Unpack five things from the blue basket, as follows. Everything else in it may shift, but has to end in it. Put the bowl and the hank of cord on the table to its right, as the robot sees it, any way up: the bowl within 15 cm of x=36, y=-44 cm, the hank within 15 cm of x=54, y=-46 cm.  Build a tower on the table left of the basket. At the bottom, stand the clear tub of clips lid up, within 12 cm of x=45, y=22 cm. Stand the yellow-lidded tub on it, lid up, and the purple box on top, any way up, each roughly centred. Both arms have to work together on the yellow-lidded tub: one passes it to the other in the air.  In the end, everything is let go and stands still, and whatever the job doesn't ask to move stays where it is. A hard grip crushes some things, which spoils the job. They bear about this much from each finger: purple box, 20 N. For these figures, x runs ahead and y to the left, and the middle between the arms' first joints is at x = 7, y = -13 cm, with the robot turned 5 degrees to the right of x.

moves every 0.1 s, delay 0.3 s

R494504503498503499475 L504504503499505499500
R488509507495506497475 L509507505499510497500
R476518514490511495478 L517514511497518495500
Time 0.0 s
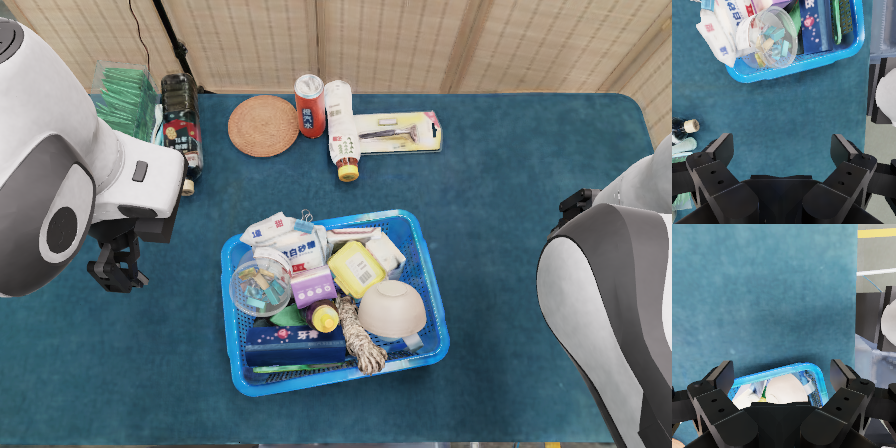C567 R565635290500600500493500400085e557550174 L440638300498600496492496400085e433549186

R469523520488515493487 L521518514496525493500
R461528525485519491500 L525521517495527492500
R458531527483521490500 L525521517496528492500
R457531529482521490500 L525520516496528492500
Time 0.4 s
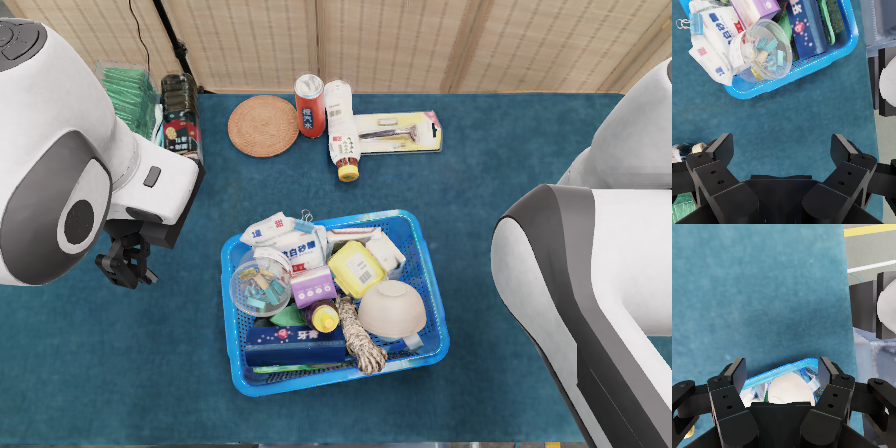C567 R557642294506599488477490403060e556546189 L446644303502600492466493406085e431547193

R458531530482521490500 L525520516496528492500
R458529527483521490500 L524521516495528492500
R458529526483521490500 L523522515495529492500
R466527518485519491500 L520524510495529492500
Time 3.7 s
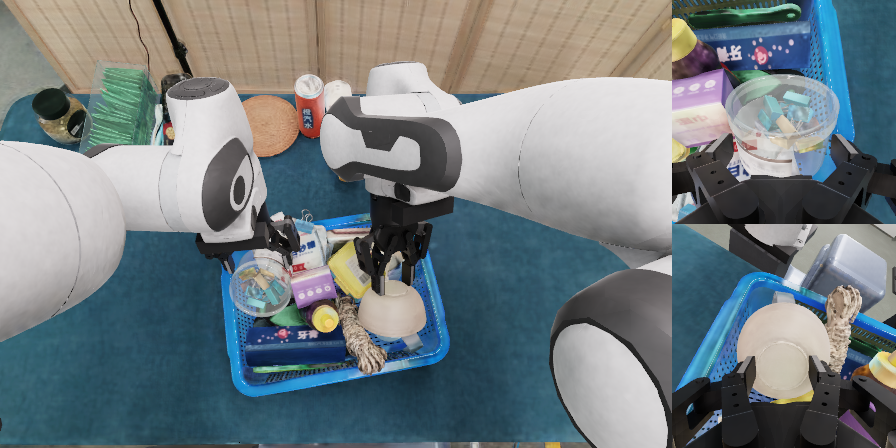C567 R521683299504570429414467462046e555561260 L469683307509594466400507493083e442545240

R500500500500500500488 L500501499500500500484
L500500500500500500484
hold
hold
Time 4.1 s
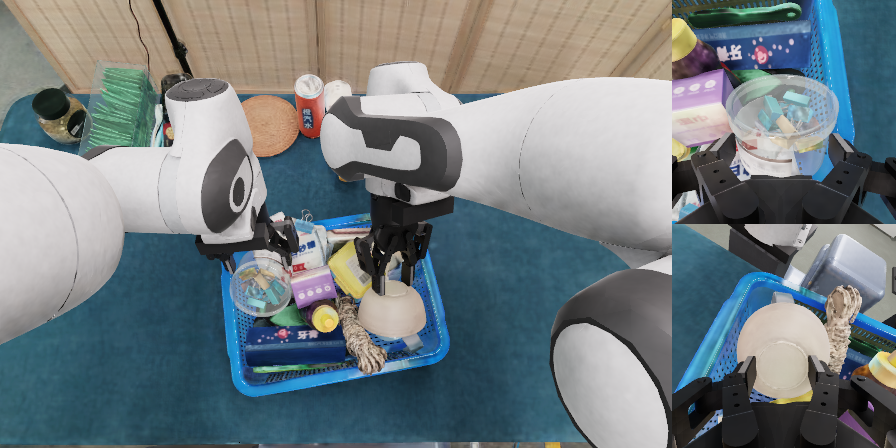C567 R521683299504570429414466463046e555560260 L469683307509594467400507493080e441545239

R500490500 L500489500
R500479500 L501478500
R500461500501499500490 L500461500499499500490
R499453499 L499452500498497499490
R499455498503494503490 L495457501495491497490
R500462499506489506490 L492466502493486494490
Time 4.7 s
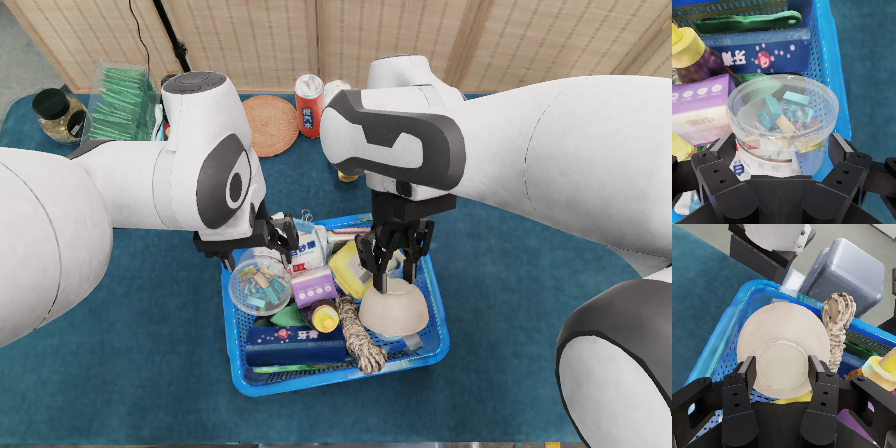C567 R522675300504570429414467461046e555558256 L469676307509594466401507493080e439544236

R512475497508485507490 L477481503491482491490
R524482495509483507490 L464489504490479491490
R544495493511481509490 L446500505489476489490
R555501492513478511490 L438507507488474488490
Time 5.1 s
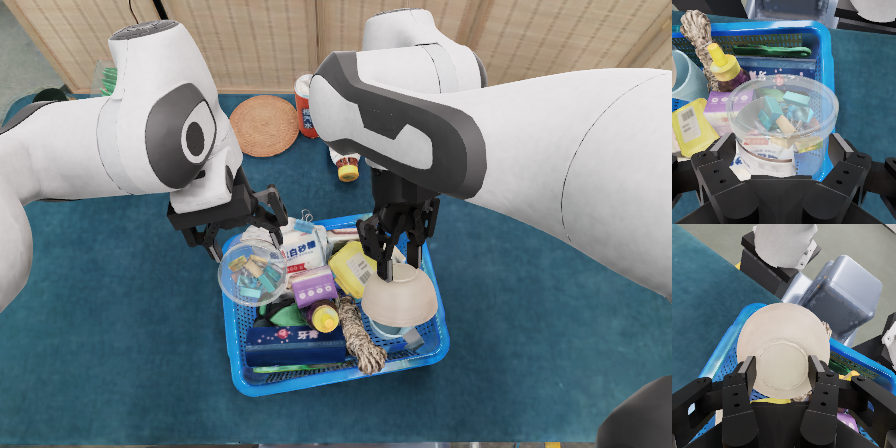C567 R524658299511578438426464443046e555549241 L463661307527588460406514468080e434543231

R563505490514476511490 L433512507487473487490
R561507490515476511490 L434510507487473487490
R551517492515476512490 L442514507487473487490
R545526492514475512490 L445520505488474487490
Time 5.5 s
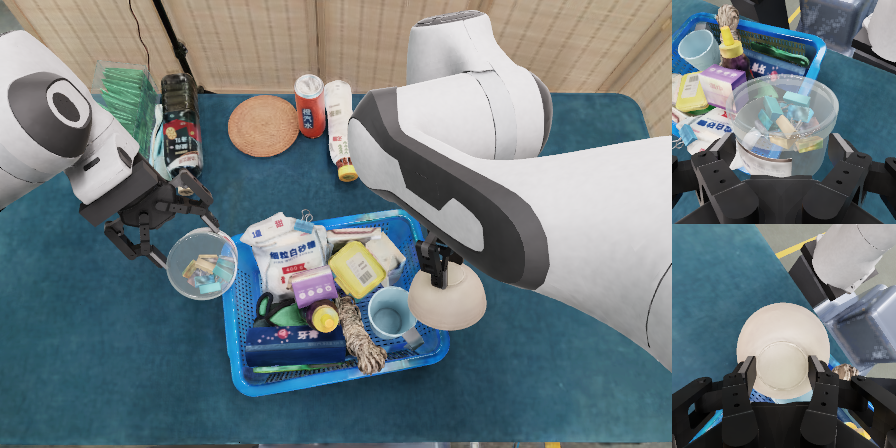C567 R545657297515588455452467419046e555544224 L439664309553575462427519434080e430545240

R532543494514475511490 L457534503488474487490
R523552497515476511490 L465543502488473487490
R515554498513478511490 L476548501489475488490
R513550498512481510490 L481548500490477490490
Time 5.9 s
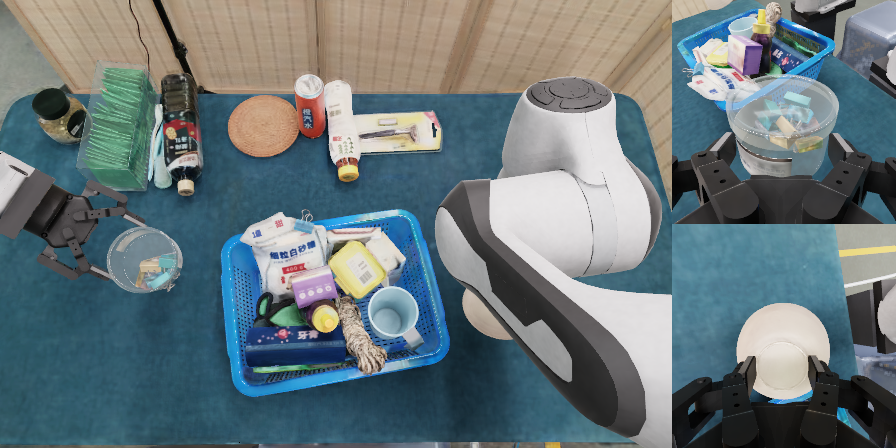C567 R564668294512597480491481402046e557542209 L416674310579557477464513408080e422555259

R507539502508488507490 L489538502493485493490
R504533502505493504490 L493531503496491496490
R499523502501497502490 L496521505499497498490
R500518503 L498517503
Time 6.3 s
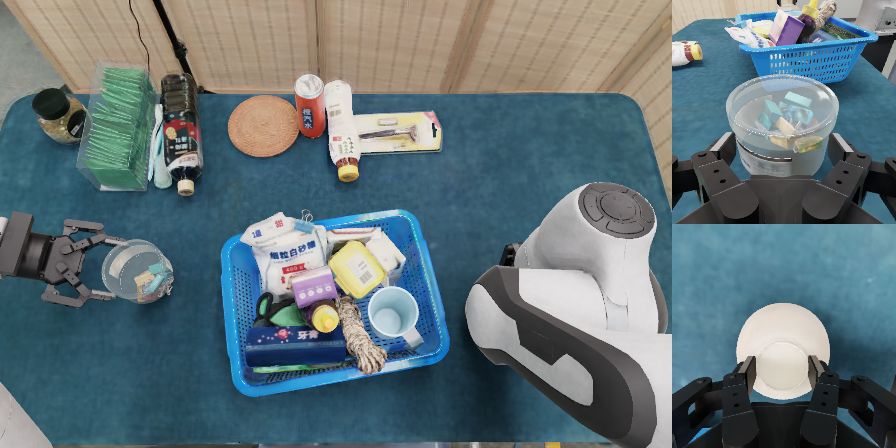C567 R570690292501600499521498402046e560543216 L408697308591541499498500400080e412571276

R500508502 L498507501
R500501502 L498501501
R500499501501500500514 L498501501500500501514
R500499500501500500514 L498501501500500501505
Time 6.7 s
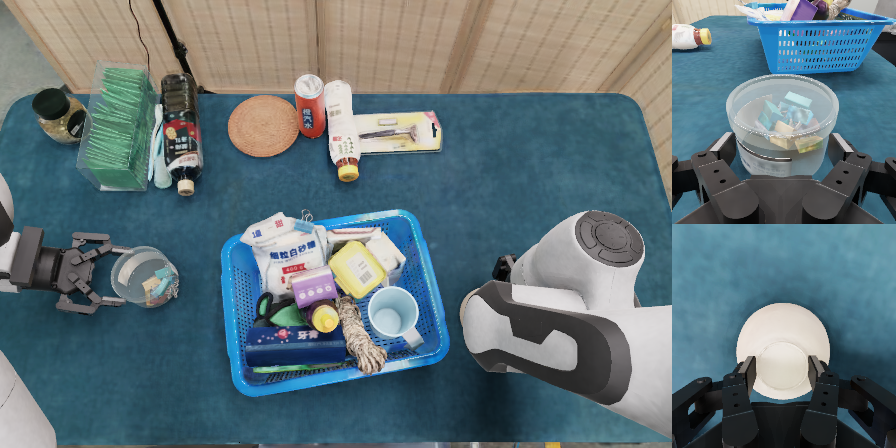C567 R570697293500600499523499403046e562544225 L407702309592540500500500400080e409577280

R500499500500500500514 L498501501500500501505
R500499500500500500506
hold
hold
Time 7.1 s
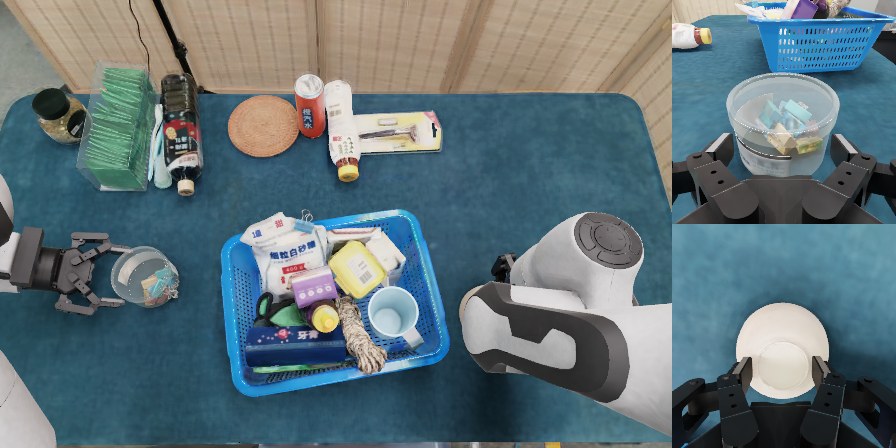C567 R570697293500600500523500403060e562544225 L407703309591541500500500400085e408577280

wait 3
R500490500 L489495500
R500481500 L479490500
R496467500499491500464 L473478500
R493461500499482500464 L475471499
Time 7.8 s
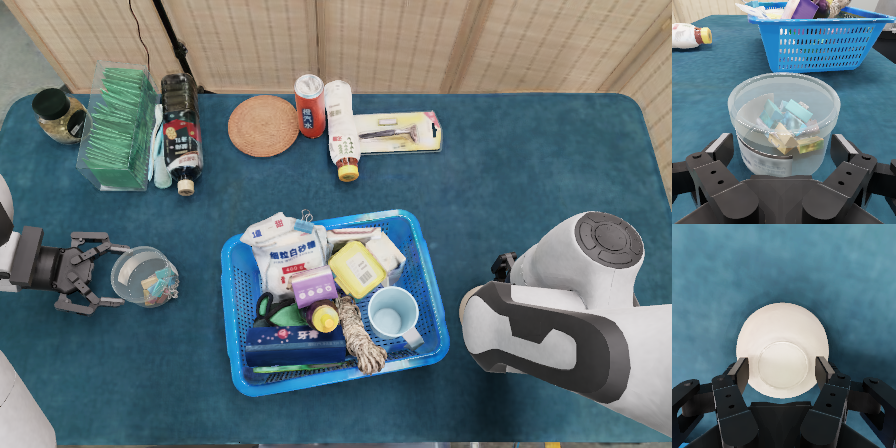C567 R570696293500600500523500403059e562543221 L406702309591541500500500400085e408576280

R488456502499475501467 L490458500
R487455502500470501476 L502449500
R478464504499469500485 L524449501
R472473505499470500494 L538455503500500500500
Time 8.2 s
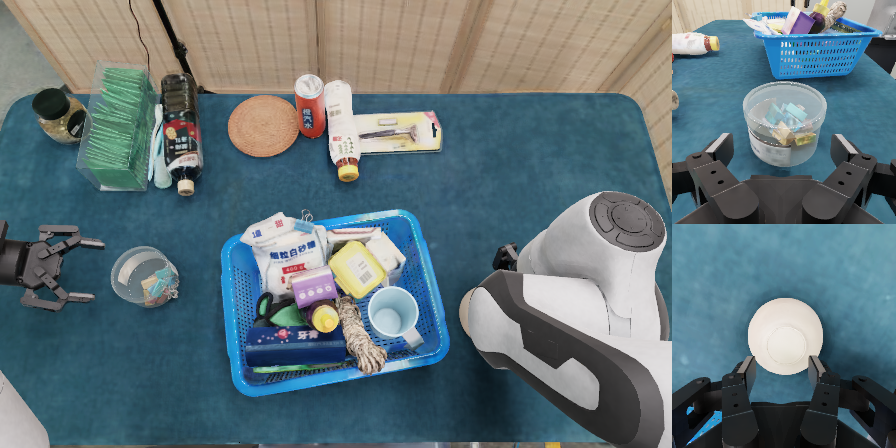C567 R567680294500600500547500411039e561542207 L396690310592540500500500400085e407571274

R463486508499470500500 L552464505
R459492510500469500500 L555467507
R454498510499469500500 L550470507500499500500
R451502511499470501500 L544474505
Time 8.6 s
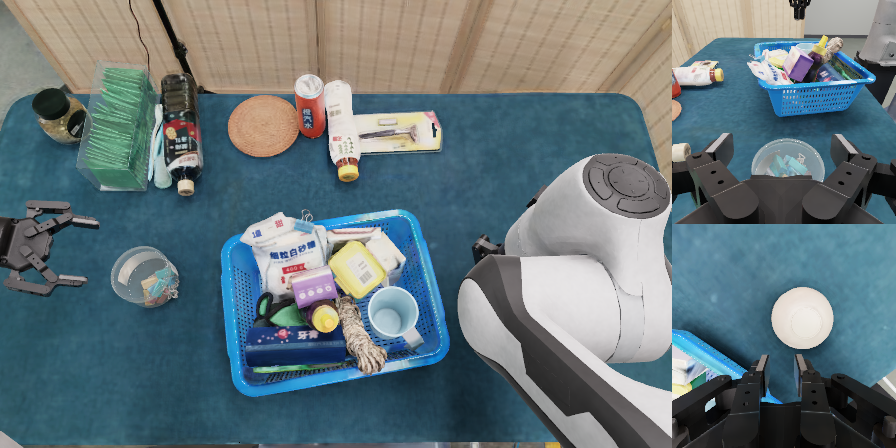C567 R556667296500600500582500443023e561543197 L410670312592539499499500400085e415558261

R451502513499470501500 L529484503
R452501513500469500500 L520490503
R452501512500470500500 L507496502
R453503512499470500500 L502500500
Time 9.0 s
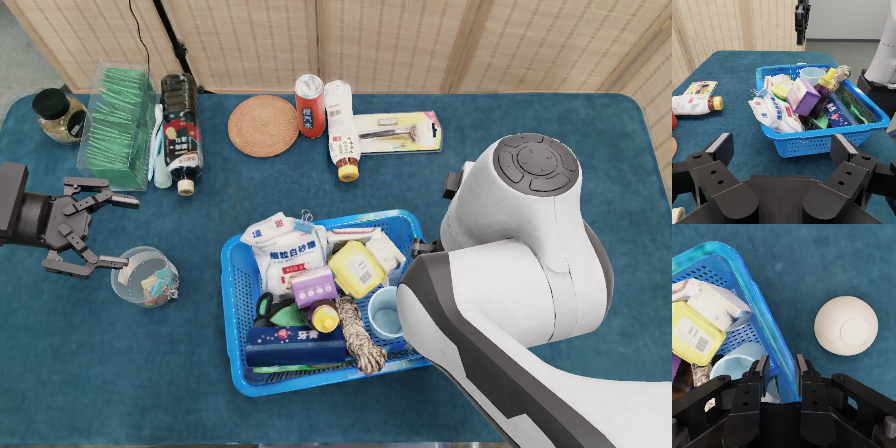C567 R536667300500600500599500488024e561542203 L429658314592539500500500400085e422549249

R460509511499471500500
R466513509499472501500
R481520506500477501500
R492524503500482501500
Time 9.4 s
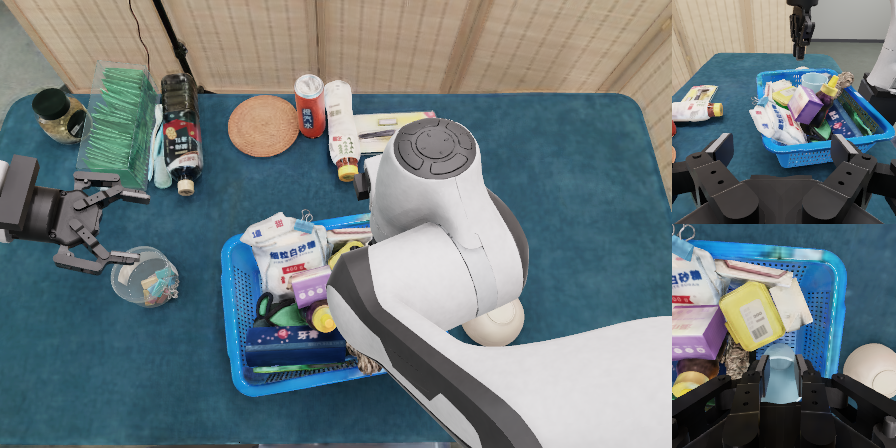C567 R516668305501600500594499534024e557542213 L431657314592539500500500400085e423547246

R499521502500487500500
R500516501500491500500
R500506501500495500500
R500502501
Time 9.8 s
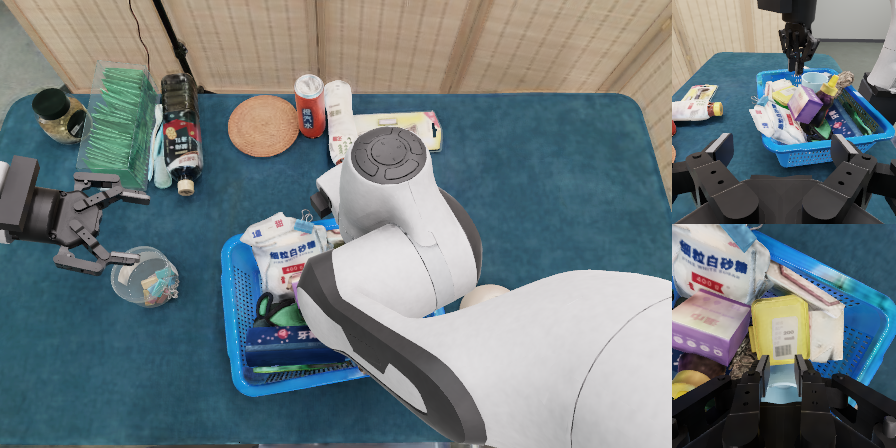C567 R511677306500600500580500559024e553543222 L431657314592539500500500400085e423547246

hold
hold
hold
hold
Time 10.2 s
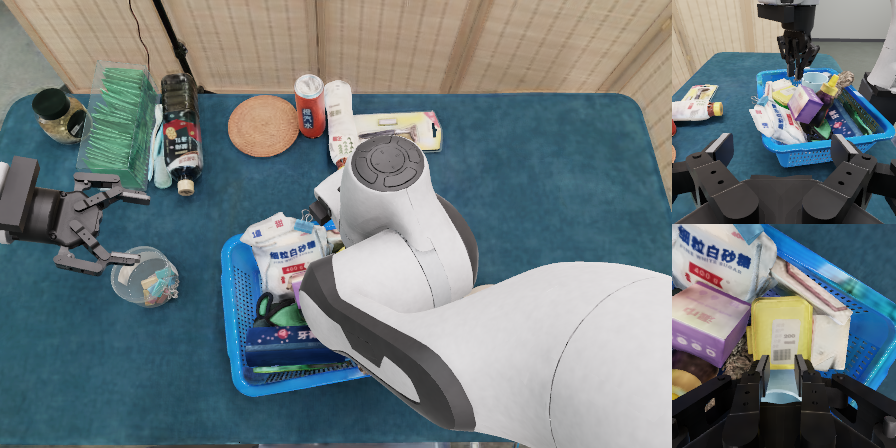C567 R511679306500600500578500563024e551544226 L431657314592539500500500400085e423547246

R494508507
R489516514
R486523519
R488522518
R493515510
R497512503
R502506496
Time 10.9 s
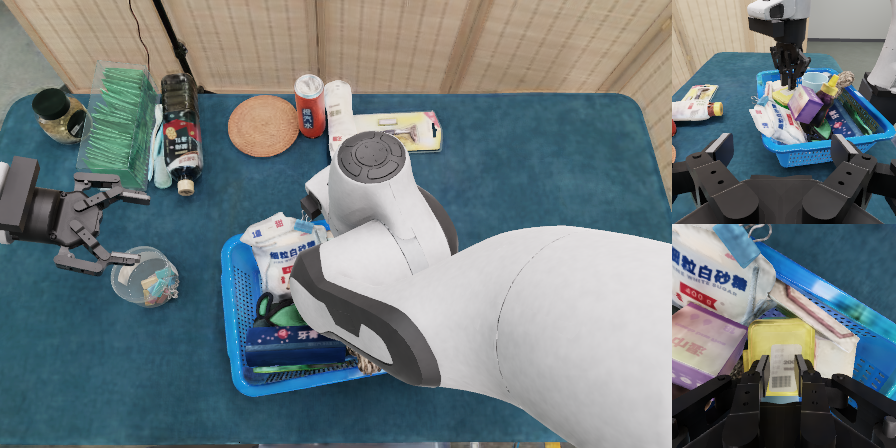C567 R507686313500600499578500563024e548547233 L431657314592539500500500400085e423547246

R505503494
R506503491
R507503490
R509495489499500499540
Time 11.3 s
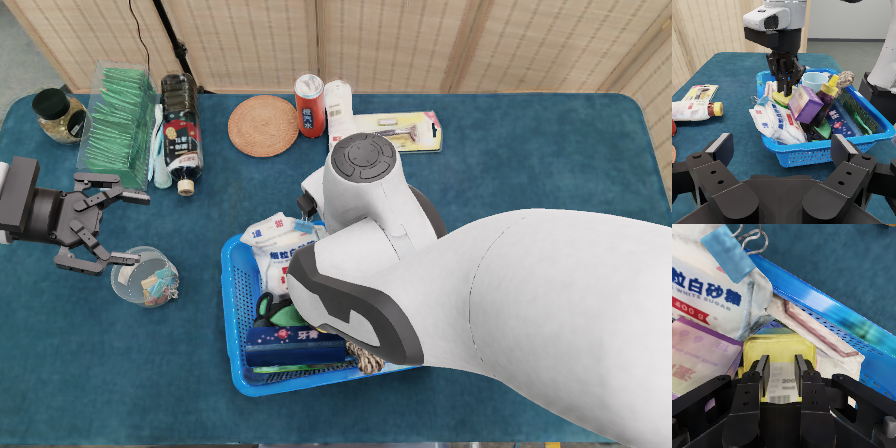C567 R506689313500600500578500563024e546548236 L431657314592539500500500400085e423547246

R510487488499500499540
R516487479500500500540
R520492471500500500540
R520500470500500500537
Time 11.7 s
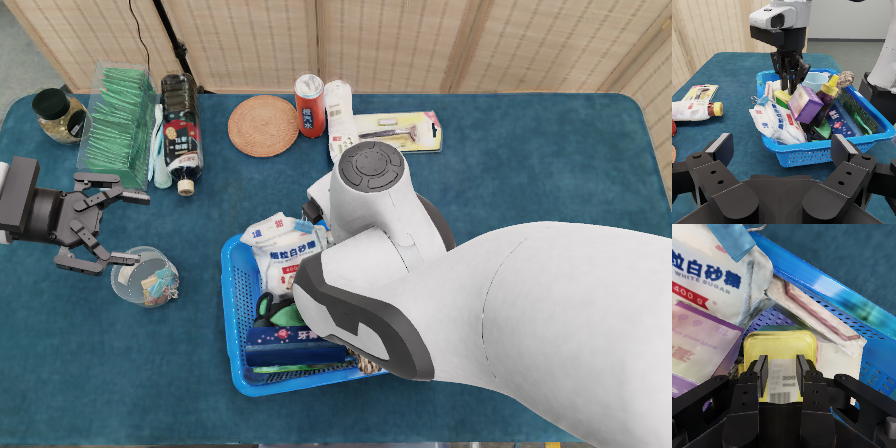C567 R510687309501600499578500563035e549546232 L431657314592539500500500400085e423547246

R514500481501500501528
R506499493500500501520
R503500498500500500511
hold
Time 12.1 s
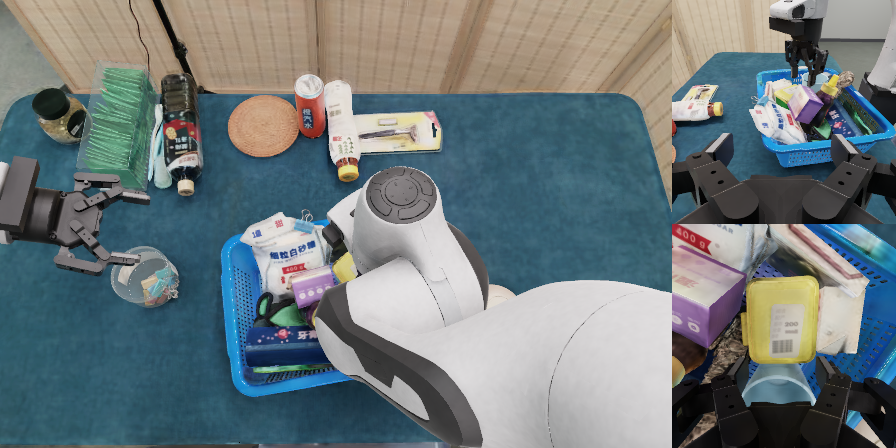C567 R517685299500600500578500563068e553544223 L431657314592539500500500400085e423547246

hold
hold
hold
R499508499
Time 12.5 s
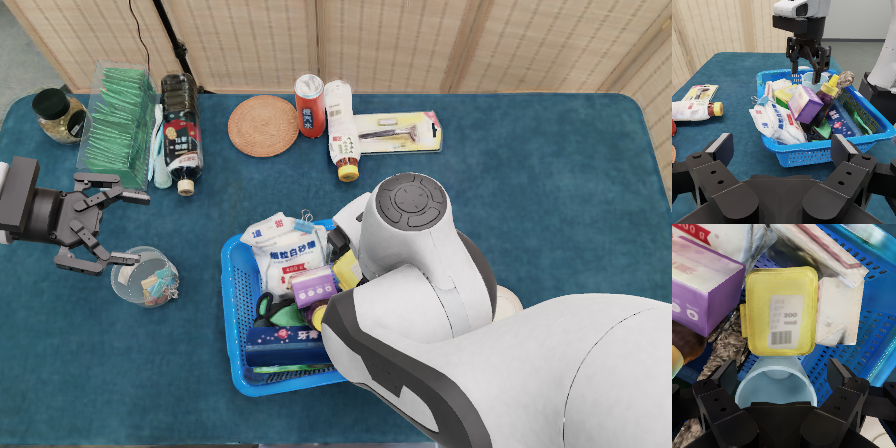C567 R517684299500600500578500563080e554543222 L431657314592539500500500400085e423547246

R500515499
R499520501
R499518502501501501500
R497511505503501503500
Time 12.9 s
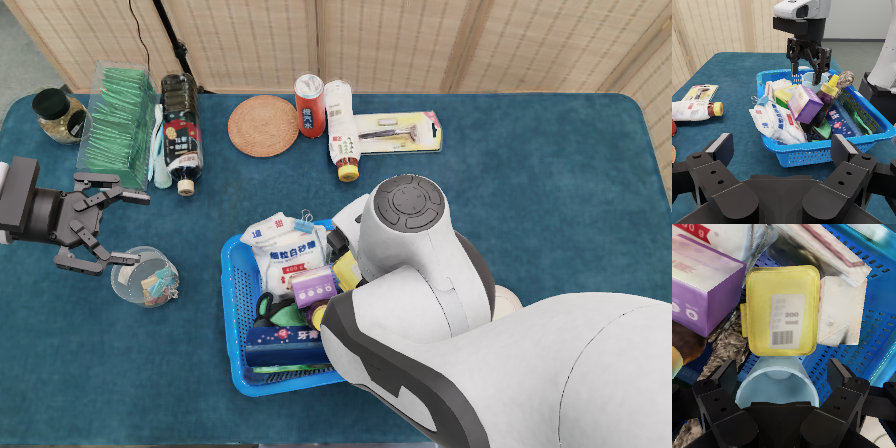C567 R517687298500600499578500563080e553544224 L431657314592539500500500400085e423547246

R495507506505500504500
R495506505505499504500
R495506505505500504500
R497504504503500503475
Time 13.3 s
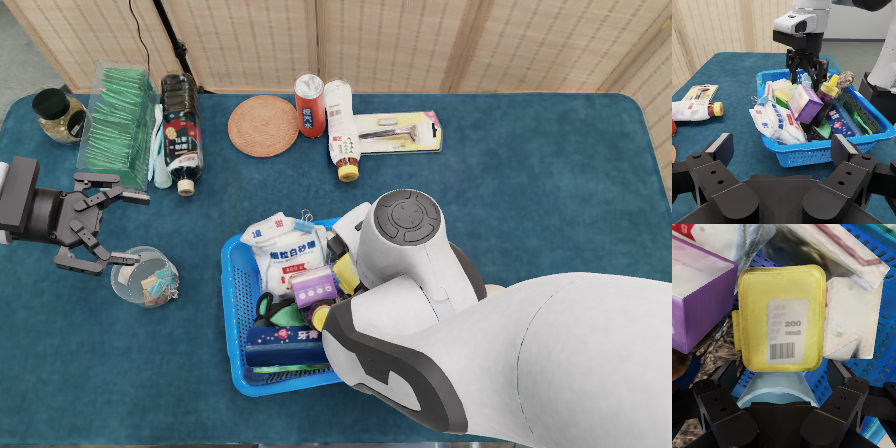C567 R516693300497600503578500562080e550545229 L431657314592539500500500400085e423547246

R498502502501500501475
R499500501500500500478
R499499501500500500486
R500502500499499500488
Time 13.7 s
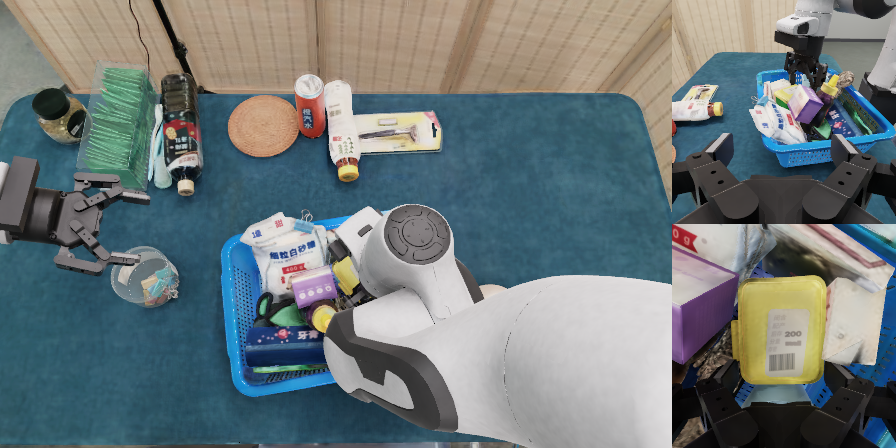C567 R515694301494600507578500562069e550546231 L431657314592539500500500400085e423547246

R500503499499499500489
R500503499499500500489
R499503499
R499503499
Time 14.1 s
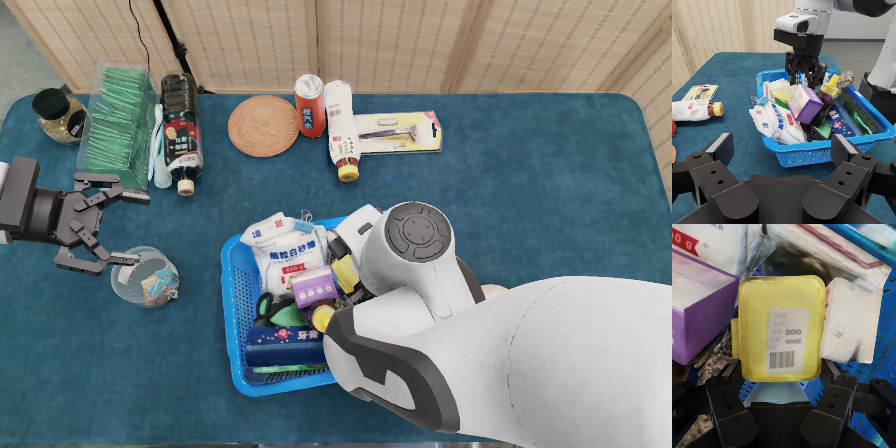C567 R515693301494600508578500563066e550546230 L431657314592539500500500400085e423547246

R499503499
R500503499
R499503499
R500493499
R500483499
R500461499
R500444500
R501439499
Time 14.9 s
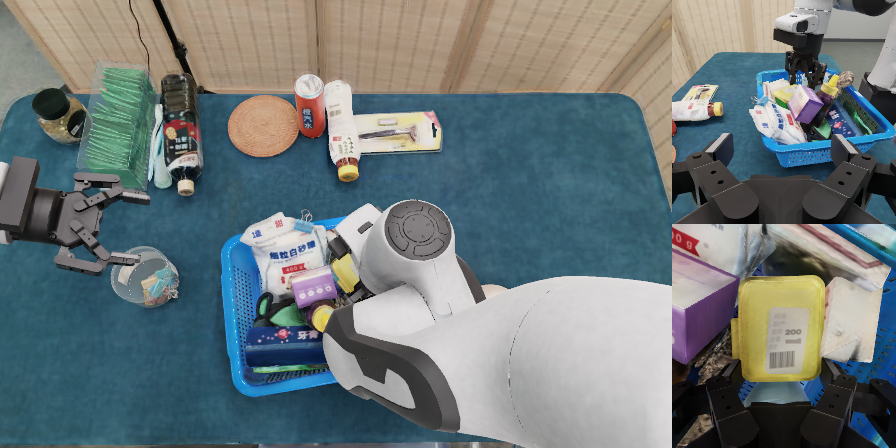C567 R515691301494600507578500563066e552545225 L431657314592539500500500400085e423547246

R501442500
R502452501500496500490
R503456502500492500490
R498467502500489500490
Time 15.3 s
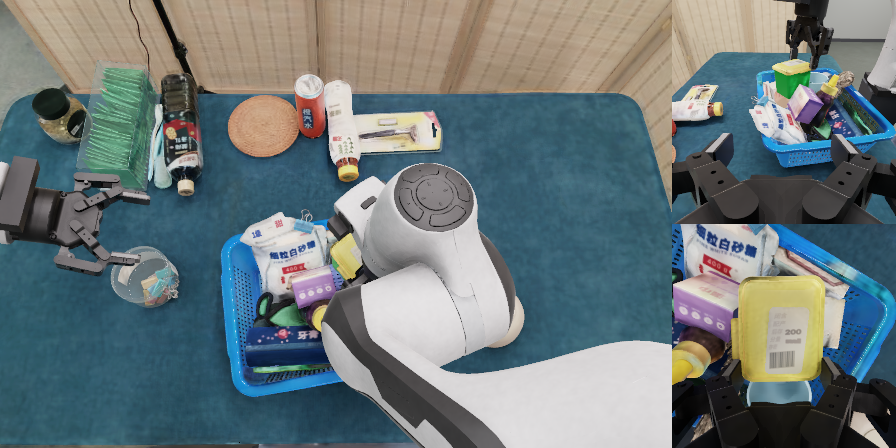C567 R515665302494600507577500563066e560542207 L431657314592539500500500400085e423547246

R492474503500488500490
R473486506501485500490
R461493508501483500490
R446501511500481500490
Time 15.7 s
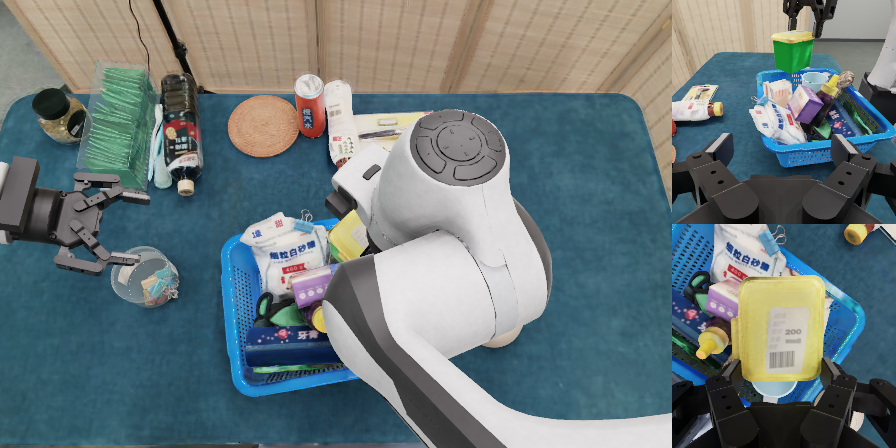C567 R514652303493600507568500574066e563542201 L431657314592539500500500400085e423547246

R442503513500480500490
R440502515501480500490
R440501514501480500490
R441501513501481500490
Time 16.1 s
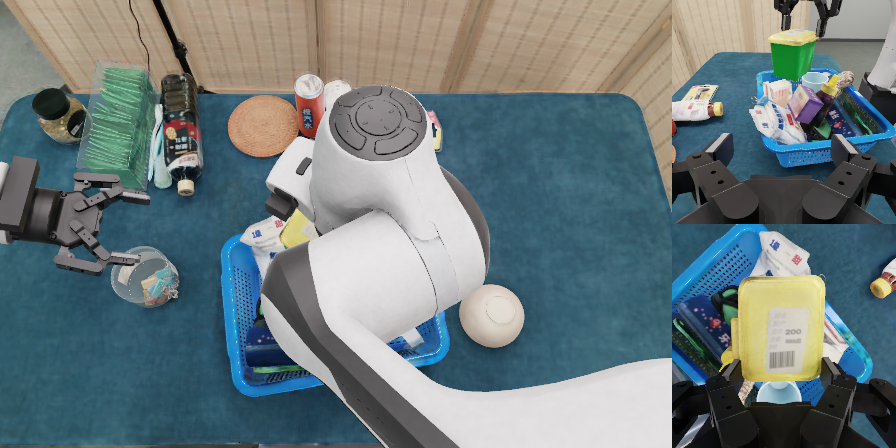C567 R493652306492599506544498590066e557542210 L431657314592539500500500400085e423547246

R442502513500481500490
R452501512500484500490
R460500510500487500490
R474499507501491500490
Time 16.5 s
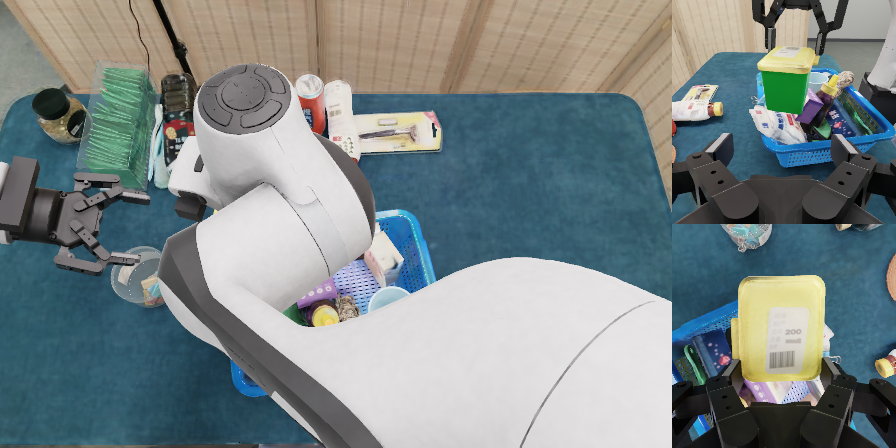C567 R468653311490599505515497599066e547545224 L431657314592539500500500400085e423547246

R481499504500494500490
R492500502500497499490
R498499502
R501499500
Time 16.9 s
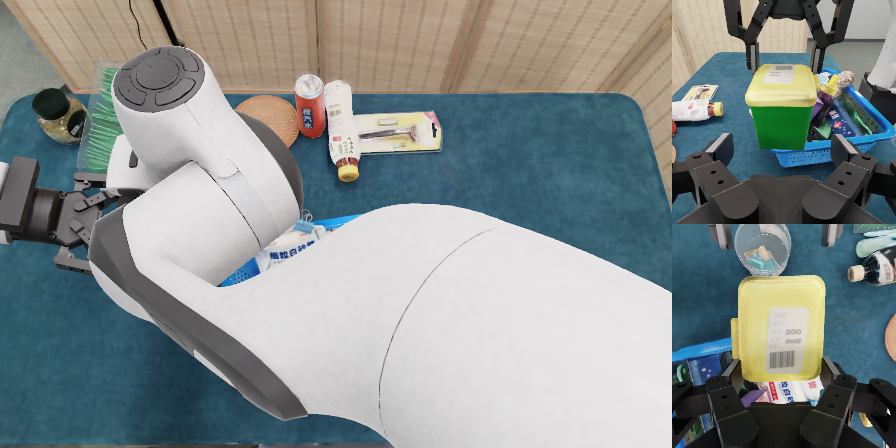C567 R455653314489599504501496600066e540548232 L431657314592539500500500400085e423547246

hold
hold
hold
hold
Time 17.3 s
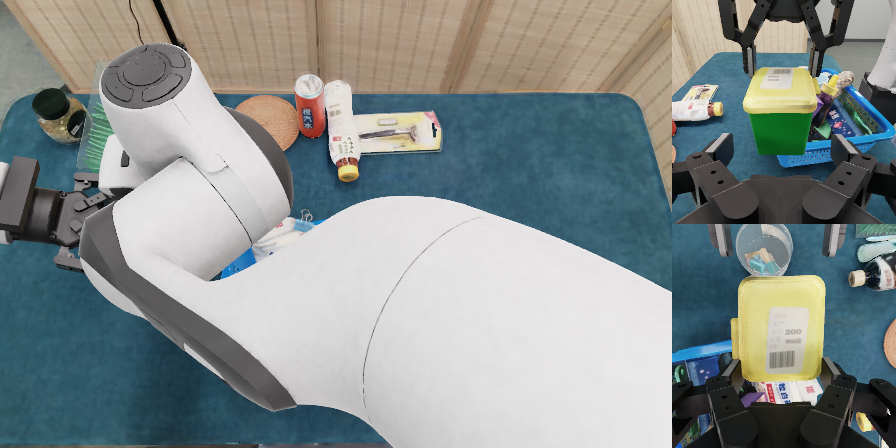C567 R454654315490599504500496600066e539549233 L431657314592539500500500400085e423547246

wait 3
L510503501500501500491
L519507501500502500491
L526511501500501501494
L524511501
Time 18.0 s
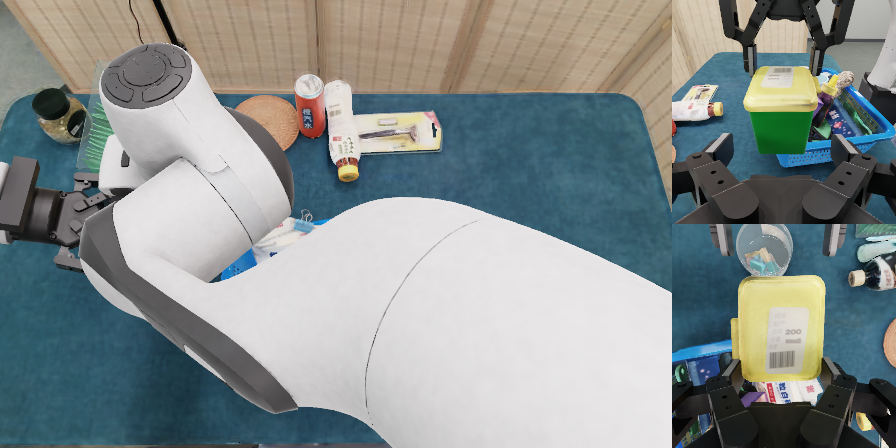C567 R454653314490599504500496600066e539548233 L432657314592539500500500400082e423547246

L519508500
L517507500
L509504501500501500460
L502501500500501500460
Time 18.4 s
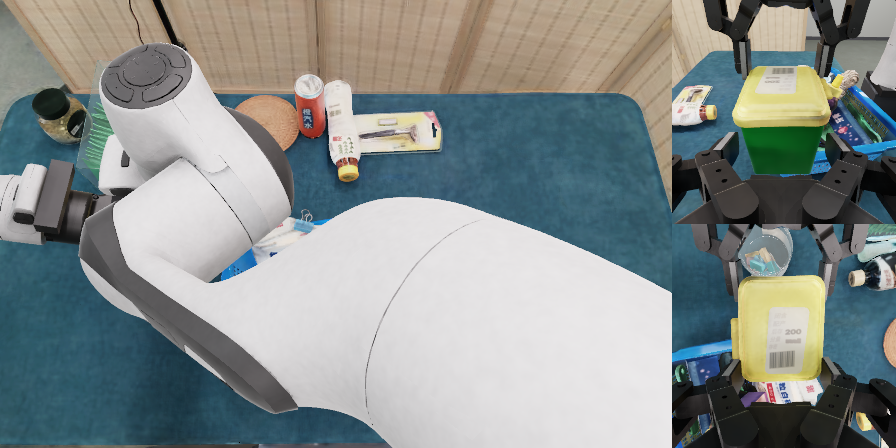C567 R454653314490599504500496600066e539548233 L442662314592540499499500400076e425547246

L497500501500500500461
L498500499500500500470
L500500500500500500477
L500500500500500500477
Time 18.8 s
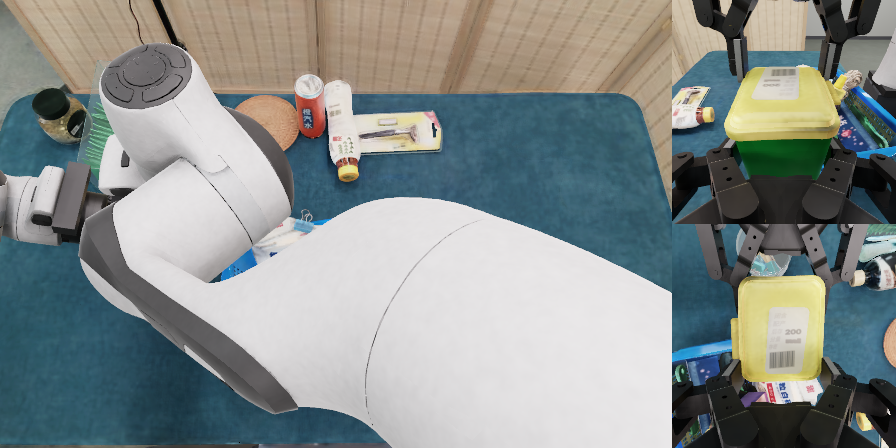C567 R454653314490599504500496600066e539548233 L444663315592540499499500400058e426547246

L500500500500500500477
hold
R500500500500499500514
R500499500500500500514
R505491500500500500514
R510483500500500500506
